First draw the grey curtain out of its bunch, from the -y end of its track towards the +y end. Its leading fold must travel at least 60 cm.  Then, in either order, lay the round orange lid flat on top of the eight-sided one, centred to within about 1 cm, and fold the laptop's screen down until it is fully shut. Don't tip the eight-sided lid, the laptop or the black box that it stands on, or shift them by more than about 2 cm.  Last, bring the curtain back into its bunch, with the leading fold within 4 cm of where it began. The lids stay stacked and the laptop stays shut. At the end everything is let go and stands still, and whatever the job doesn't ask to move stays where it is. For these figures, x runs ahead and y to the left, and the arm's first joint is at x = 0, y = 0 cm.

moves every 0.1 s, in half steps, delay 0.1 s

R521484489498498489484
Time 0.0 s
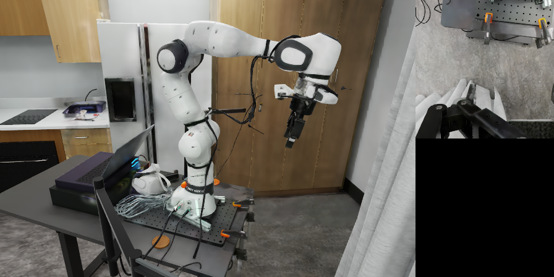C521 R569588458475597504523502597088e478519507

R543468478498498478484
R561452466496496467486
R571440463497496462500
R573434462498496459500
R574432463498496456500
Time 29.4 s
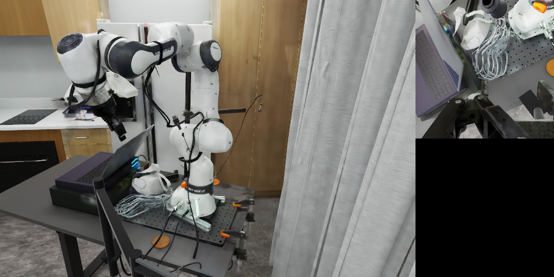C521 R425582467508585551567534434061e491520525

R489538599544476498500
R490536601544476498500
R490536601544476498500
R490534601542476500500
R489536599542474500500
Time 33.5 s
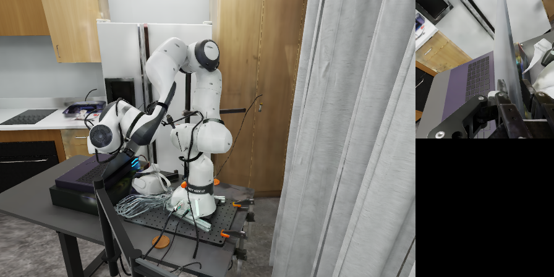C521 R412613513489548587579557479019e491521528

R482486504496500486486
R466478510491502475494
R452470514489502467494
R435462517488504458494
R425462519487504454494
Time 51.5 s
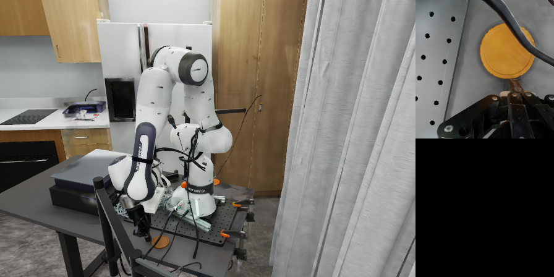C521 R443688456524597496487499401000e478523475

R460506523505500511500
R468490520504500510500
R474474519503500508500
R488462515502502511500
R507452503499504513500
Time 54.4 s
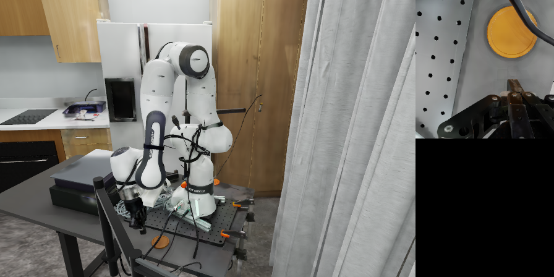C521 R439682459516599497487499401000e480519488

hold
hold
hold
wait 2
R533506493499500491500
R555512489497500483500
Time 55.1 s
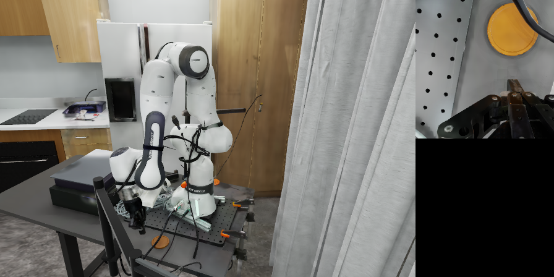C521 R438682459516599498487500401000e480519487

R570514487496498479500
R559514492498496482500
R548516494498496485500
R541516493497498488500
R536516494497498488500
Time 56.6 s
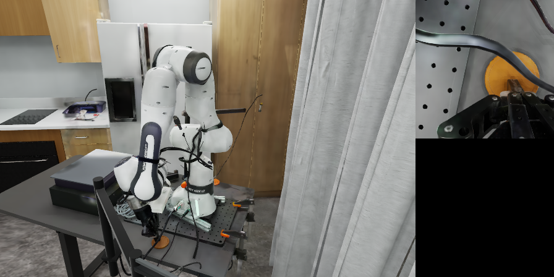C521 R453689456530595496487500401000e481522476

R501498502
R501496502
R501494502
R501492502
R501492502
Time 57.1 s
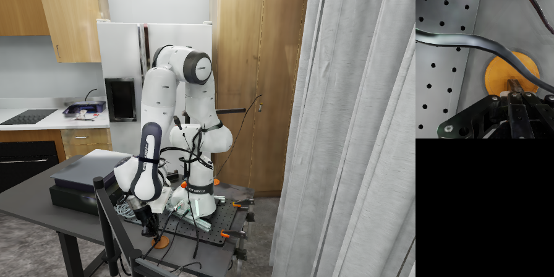C521 R453688456530595497487501401000e481522476

R501492502
R501492502
R501492502
R503494501
R504494500
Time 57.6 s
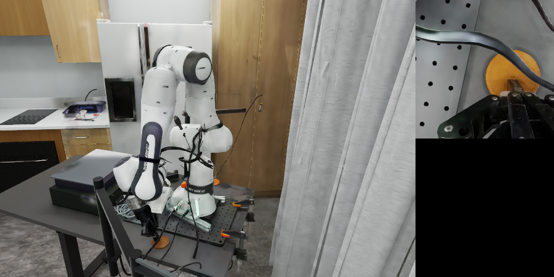C521 R452688456529596497487501401000e481522476

R507496500
R508496502
R508498502
R506498501
R500500500
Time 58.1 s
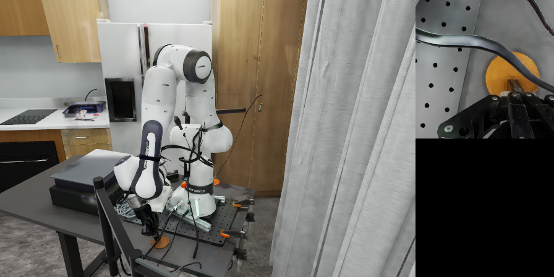C521 R453687456530595496487500401000e481521478

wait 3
R494502501
R492504503
R485508502500500504500
R480512503
R470514505501500509500
R458518508502498511500
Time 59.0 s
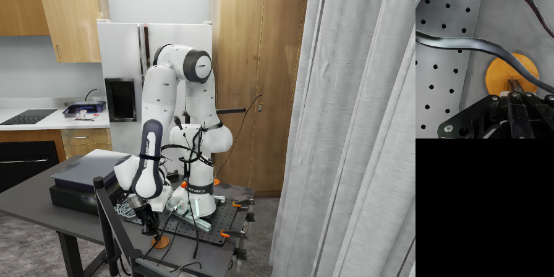C521 R453687456530595496486500401000e481521478

R450520510503498512500
R444522512503498512500
R454522510502498511500
R455524511501498509500
R459524509503498508500
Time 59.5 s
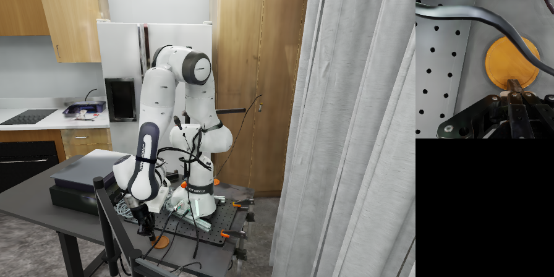C521 R448689457525597495486499401000e480522475

R459524509504498510500
R466524510503496508500
R469524510503496508500
R469522510503496508500
R464518511504496510500e491520459
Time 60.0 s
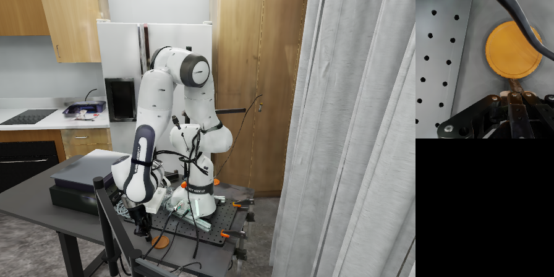C521 R444690457523597495486498401000e479524472

R460522511504496510500
R462520512505496508500e490522457
R464520511505496508500
R470522509504498507500
R471518511506498506500
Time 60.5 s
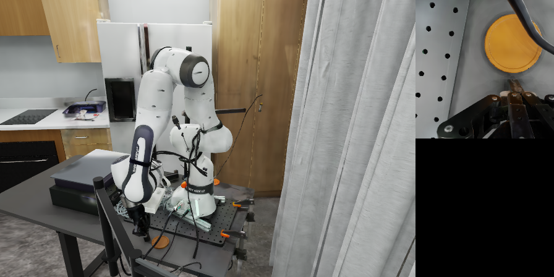C521 R442690457521598495486498401000e479524472

R474520511506498506500e491520459
R500500500500500500500
R500500500
hold
hold
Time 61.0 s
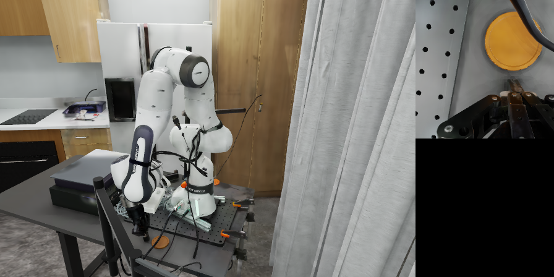C521 R442690458521598495485498401000e479524472

hold
hold
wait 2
R504486500499514494540
R509470499495530489540
R514468496492542484540
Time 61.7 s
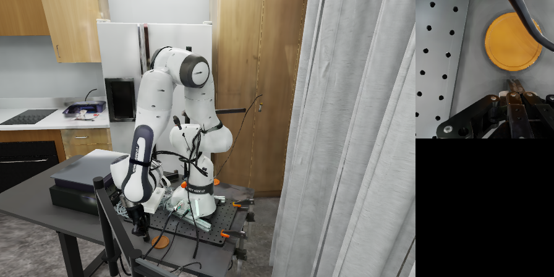C521 R442689458522597495483499402006e479524473

R524470492488548481540
R532478491486550481540
R537488491487552480540
R535492492488552481540
R533496493488552481536
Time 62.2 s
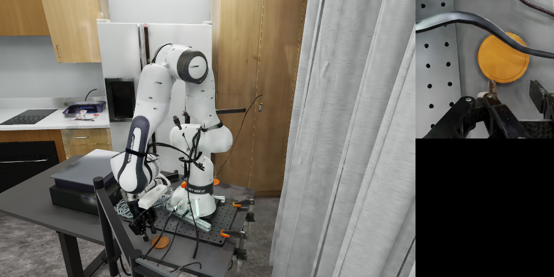C521 R447686457530594483456498410049e479521480

R531500493489548483527
R530504491490544485519
R524510490494532490510
R520516490497520495500
R515520493499510498500
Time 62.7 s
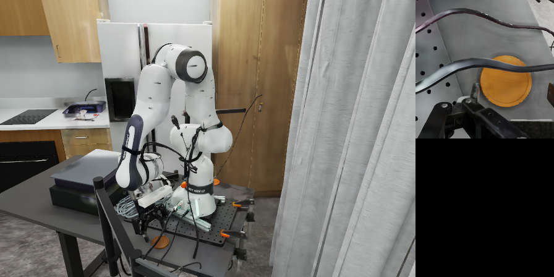C521 R453686455533589469434499425081e478521481

R509520499
R507522503
R507524503501502502500
R507524500
R507526500
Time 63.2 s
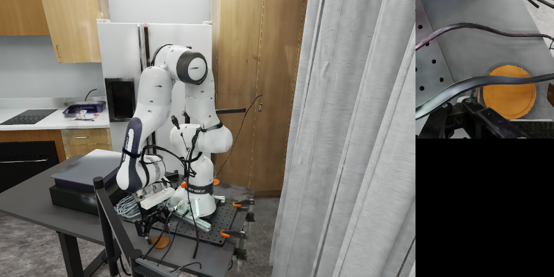C521 R456688454533588467431499428081e478522478

R506524501503502501500
R499520503
R495518503
R491514501
R490514499
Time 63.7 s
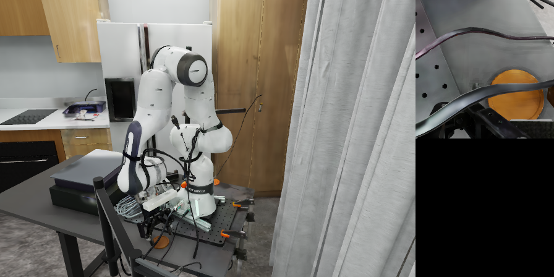C521 R458689454534588467430500428081e478523474

R490512499
R491512501
R492510503
R493506504
R497502502
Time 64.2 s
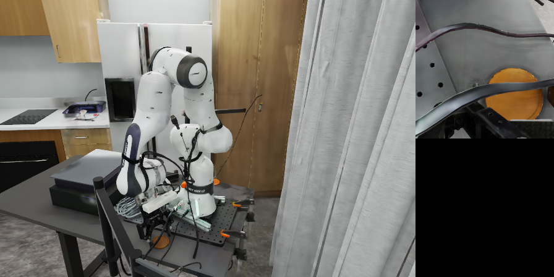C521 R457691454533589468430500428081e478524472

hold
R502496499
R501496497
R501496497
R501496497
R502496499
R502496499
R502496499
R502496499
R502496499
R502496499
R502496499
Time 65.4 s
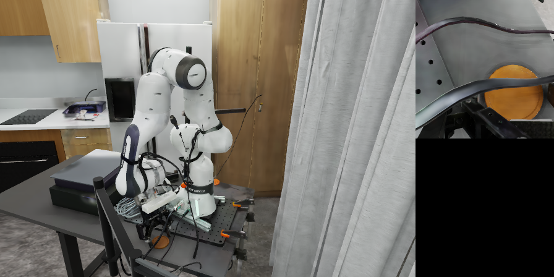C521 R457691454533589468430500428081e477525471

hold
R502498503
R503500505
R503500505
R502500503
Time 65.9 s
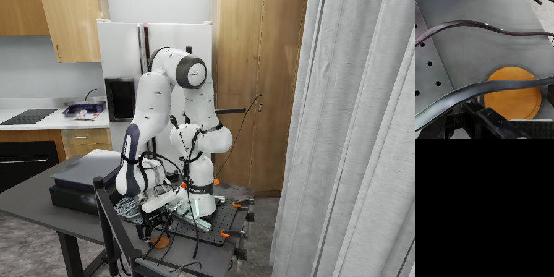C521 R457691454533589467430499428081e477524472

hold
hold
hold
R498500501500500500460
R498500501500500500460
R498500501500500500460
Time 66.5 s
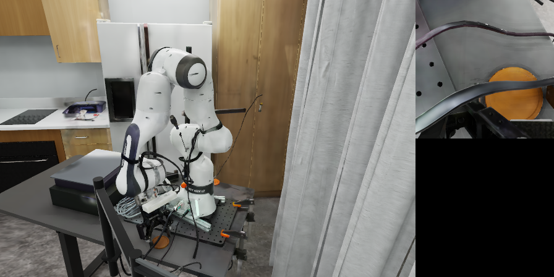C521 R457691454533589467430499428074e477524472

R498500501500500500460
R499500503500500500460
R499502503500500500460
R499502503500500500460
hold
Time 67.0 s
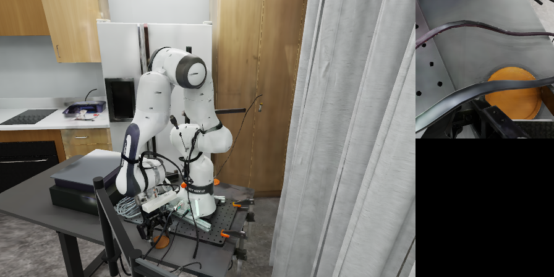C521 R457691454533589467430499429067e477524472

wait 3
R492492503
R484484505
R461472513508490509490
R445464513512486516490
R443464507513486518490
R444438497512478519490
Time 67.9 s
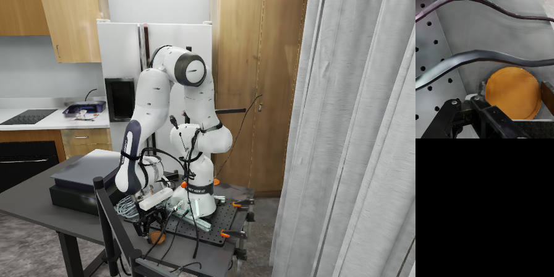C521 R451688458531591474435500424067e477522477

R446416496511468517490
R461426491507474515490e528472662
R476440484500484512490e526480635
R487456482494494509490e522488599
R498474485493500504490
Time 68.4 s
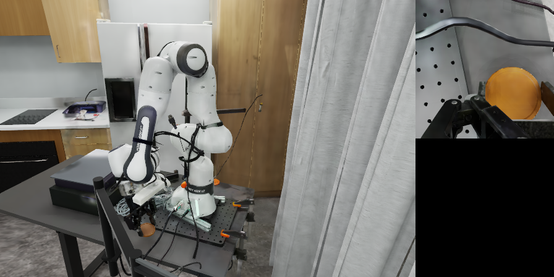C521 R443680459528595485448502415067e480518494

R502488492
R501496494
R501498494
R501498494
R501498494
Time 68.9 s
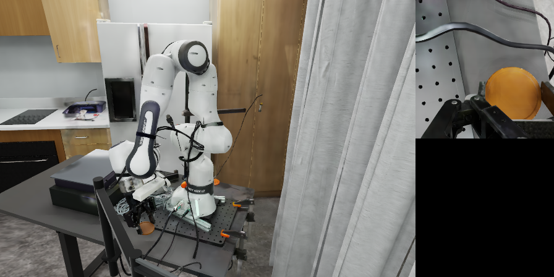C521 R443677458527595483448499414067e481518500

R501498494
R501500494
hold
hold
hold
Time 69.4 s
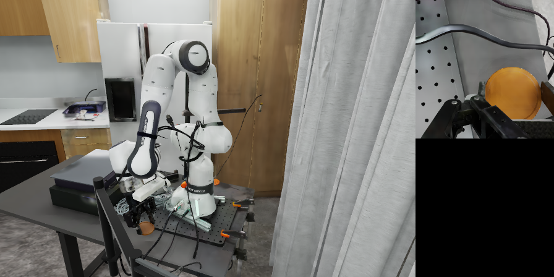C521 R443677458527595483448499415067e482518502

hold
R519462488502490499490
R536424478504480495490
R557408467505468492490e572502622
R567402463501466490490
R574414468501462487490
R579428476506458487490
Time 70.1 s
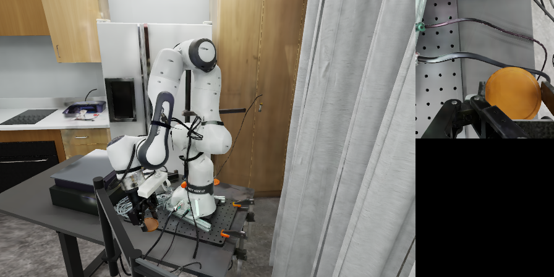C521 R450667452531595491463504407067e489518513

R584440483510454486490
R585446485513450487490
R586450486515448486490
R587452488516446488490
R587452495518444487490
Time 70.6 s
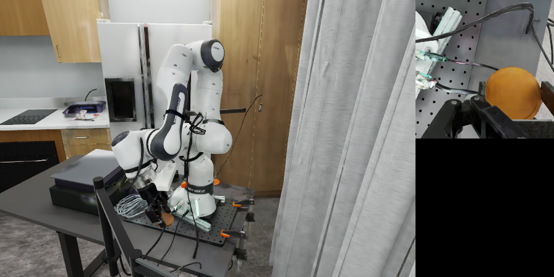C521 R466657448537593505491509401067e494519521

R587454500518442487490
R586456505518442487490
R585456508516440488490
R584458513516440488490
R586458517516440488490
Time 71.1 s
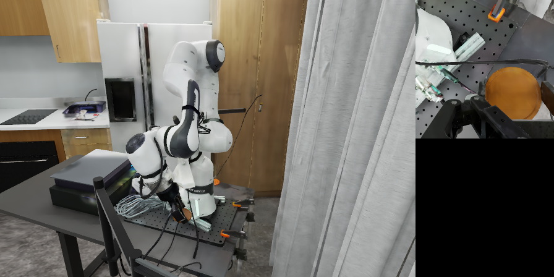C521 R483651447535590526525518405067e493519521

R587460521519442488490
R587462526519442488490
R587464530519442488490
R586466536517442489490
R586470543517442489490
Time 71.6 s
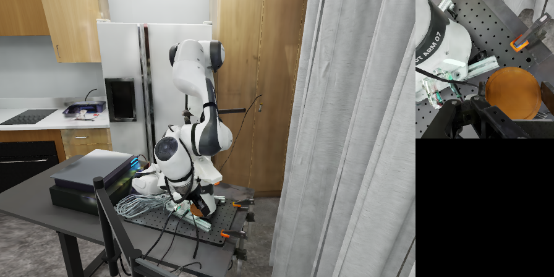C521 R498647452524586544556525421067e492519520

R585472548516442492490
R583480554515442493490
R584484558512442493490
R581496565508446495490
R577508570506448494490
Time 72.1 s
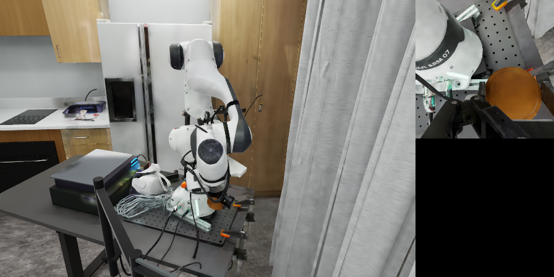C521 R512646460506583555580529447067e491519519

R572516578506450494490
R569522577505452492490
R567524576506452494490
R565524577506452494490
R561522582508452495490
